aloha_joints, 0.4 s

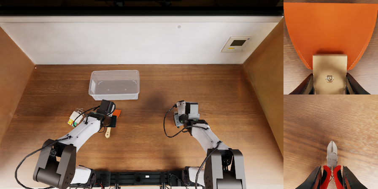R joints -1 85 38 -13 -8 -14, 330 -234 47, 49 12 -86, 25 -97 0, 26. L joints -17 90 47 -30 -4 -10, 302 173 38, 27 -3 -96, -9 -100 0, 34. Camera 26 -8 896, 47 -1 -88, -1 -100 1
[-0.288, 1.569, 0.828, -0.528, -0.063, -0.181, 0.36, -0.022, 1.486, 0.656, -0.221, -0.134, -0.244, 0.27]

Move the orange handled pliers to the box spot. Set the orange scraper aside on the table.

[-0.399, 1.395, 0.635, -0.546, -0.239, -0.720, 0.00, 0.466, 1.690, 0.927, -0.261, 0.246, 0.379, 0.00]
